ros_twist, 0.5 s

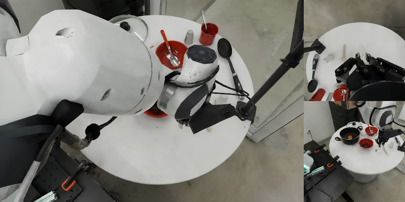R 552 -290 152, -2 -12 -99, -90 44 -4, 27. Camera 248 -368 871, 34 30 -89, 64 -77 -1

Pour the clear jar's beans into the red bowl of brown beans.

twist: {linear: {x: 0.098, y: 0.118, z: 0.049}, angular: {x: -0.82, y: 0.01, z: 1.14}}
gripper: {position: 0.000}
